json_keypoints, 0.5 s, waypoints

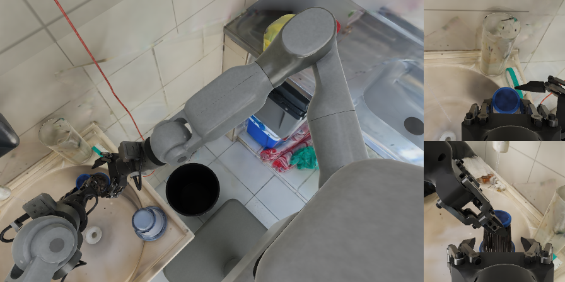R 503 131 127, 43 67 -60, 88 -46 11, 83. L 509 148 151, 59 -25 -77, -19 -97 17, 47. Camera 142 28 871, 28 -27 -92, -70 -72 0
{"right": {"points": [452.0, 50.9, 199.2, 458.3, 155.3, 121.0, 548.6, 107.6, 132.1]}, "left": {"points": [438.9, 178.0, 243.3, 502.9, 116.1, 156.2, 515.5, 180.5, 145.2]}}

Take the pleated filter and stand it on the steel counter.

{"right": {"points": [458.9, 61.5, 190.2, 466.8, 164.7, 112.3, 552.8, 119.4, 122.3]}, "left": {"points": [439.1, 178.7, 243.4, 507.1, 137.9, 152.7, 511.6, 160.5, 148.8]}}
